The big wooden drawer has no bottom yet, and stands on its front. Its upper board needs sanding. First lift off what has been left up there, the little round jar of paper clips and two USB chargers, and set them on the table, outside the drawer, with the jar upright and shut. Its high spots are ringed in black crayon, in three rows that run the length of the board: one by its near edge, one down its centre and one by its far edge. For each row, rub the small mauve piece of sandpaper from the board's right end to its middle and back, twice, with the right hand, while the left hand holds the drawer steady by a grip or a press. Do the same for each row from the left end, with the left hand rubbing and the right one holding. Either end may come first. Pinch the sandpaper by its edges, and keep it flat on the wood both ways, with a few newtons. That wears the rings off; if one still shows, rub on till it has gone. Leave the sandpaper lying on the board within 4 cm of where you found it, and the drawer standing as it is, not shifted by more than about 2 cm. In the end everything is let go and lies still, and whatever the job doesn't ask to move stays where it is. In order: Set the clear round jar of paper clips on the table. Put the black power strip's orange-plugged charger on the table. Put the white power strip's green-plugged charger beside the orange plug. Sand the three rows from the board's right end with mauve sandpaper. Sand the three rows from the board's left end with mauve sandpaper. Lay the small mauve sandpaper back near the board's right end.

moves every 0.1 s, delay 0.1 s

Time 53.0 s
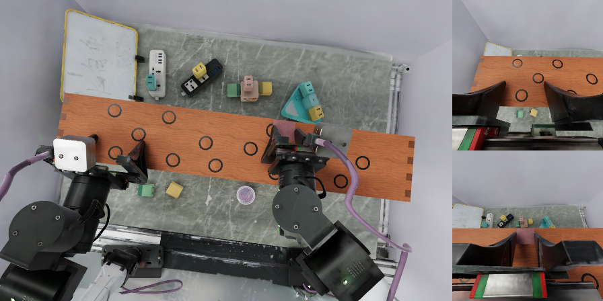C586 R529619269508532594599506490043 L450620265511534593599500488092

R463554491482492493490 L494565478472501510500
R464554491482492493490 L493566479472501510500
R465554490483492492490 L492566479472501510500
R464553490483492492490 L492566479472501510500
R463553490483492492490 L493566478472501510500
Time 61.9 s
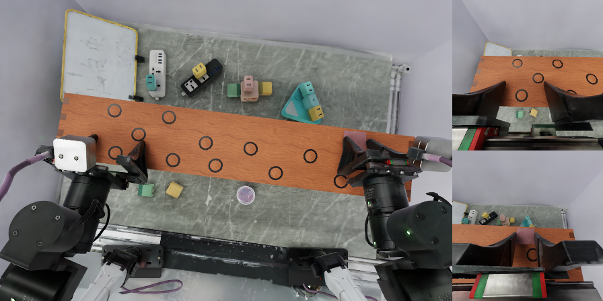C586 R564620263507533594600501493044 L450620265511534593599500488092

R469541491484498499490 L493565478472501510500
R469540491484498499490 L493566478472501510500
R469540491484498499490 L493565478472501510500
R468540492484498499490 L493566478472501510500
R468540492485498498490 L493566478472501510500
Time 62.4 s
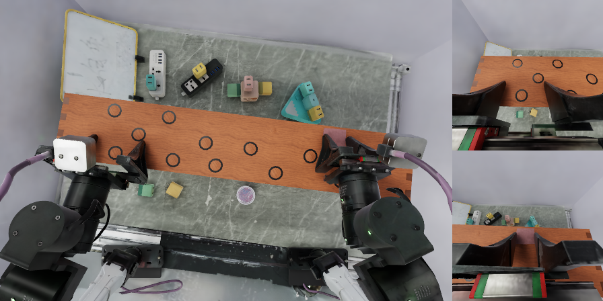C586 R553620265507533594600502492044 L450620265511534593599500488092

R469540492485497497490 L494566478472501510500
R468539491485497497490 L494566478472501510500
R466539492485496497490 L493565478472501510500
R466538492486496498490 L492566479472501510500
R469538493486497497490 L492565478472501510500
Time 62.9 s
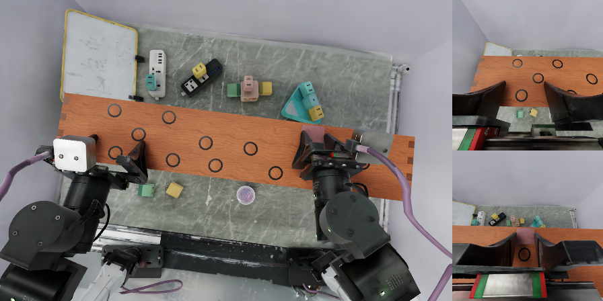C586 R543620267508533594600501491043 L450620265511534593599500488092

R468540493486496497490 L494566478472501510500
R466539494486496497490 L494565478472501510500
R467538493486496497490 L494565478472501510500
R467538493487496497490 L493565478472501510500
R468538493487496497490 L492566478472501510500
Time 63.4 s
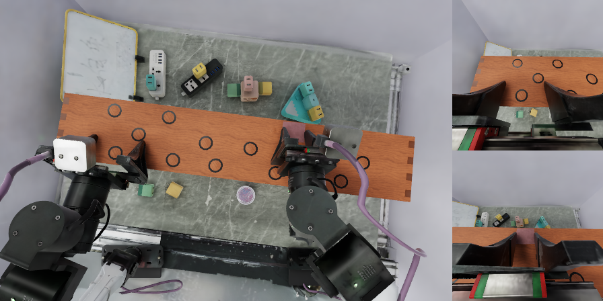C586 R533620268509533594599501490043 L450620265511534593599500488092

R469537493487495497490 L492566479472501510500
R468536494487495497490 L493565478472501510500
R468536494487495497490 L494566478472501510500
R468536493488495497490 L494566478472501510500
R469535493488495496490 L493565478472501510500
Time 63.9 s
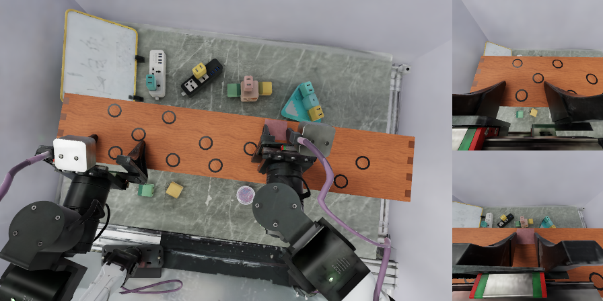C586 R524619270509532594599503489043 L450620265511534593599500488092

R470535493488495496490 L493566479472501510500
R470535493488495496490 L493566478472501510500
R470535493488495496490 L493566478472501510500
R469535493489495496490 L493566478472501510500
R469535493489495496490 L493566478472501510500
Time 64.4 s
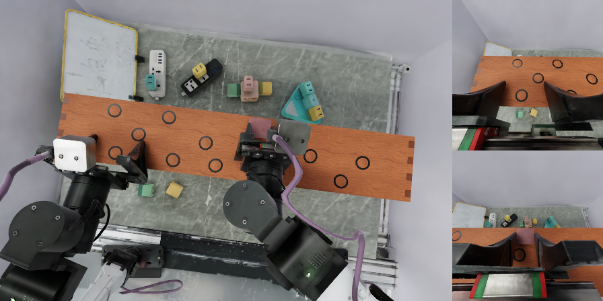C586 R516619270510532594599503489043 L450620265511534593599500488092

R470535494489495496490 L493565478472501510500
R469535494488492496490 L493566478472501510500
R468536494488490496490 L493566478472501510500
R468536493488488496490 L493565478472501510500
R467537493488486496490 L494566478472501510500
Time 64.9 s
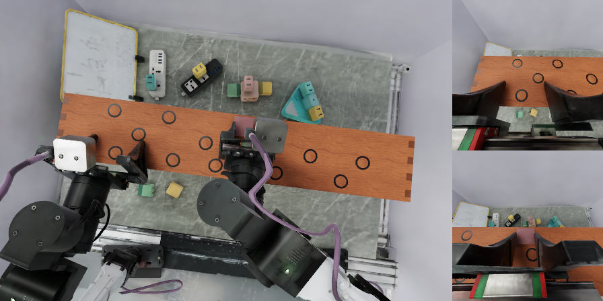C586 R510619271509532594599503490043 L450620265511534593599500488092

R464538493488484495490 L494566478472501510500
R461538493488481495490 L493565478472501510500
R463538493488482496490 L492565479472501510500
R467538493488484497490 L492566479472501510500
R471538492488486497490 L494566478472501510500
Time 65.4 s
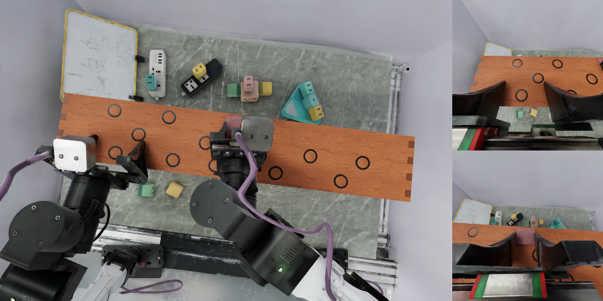C586 R506620271503532595600502496043 L450620265511534593599500488092

R474538492488488497490 L494565478472501510500
R476538492488489496490 L494566478472501510500
R478538492488489496490 L493566478472501510500
R478538492488489496490 L492566479472501510500
R478539492488489496490 L492566479472501510500
R478539492488489495490 L493566478472501510500
